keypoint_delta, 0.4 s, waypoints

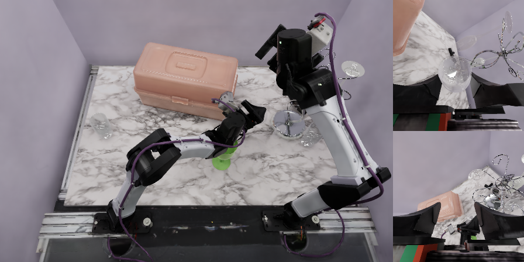R 256 526 559, 27 30 91, 84 38 -38, 91. L 234 778 533, 51 12 85, 50 -85 -18, 69. Camera 955, 1 87 50, 100 -2 0

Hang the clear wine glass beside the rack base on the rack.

R471488410420452481391533539 L414422489431486528511431505
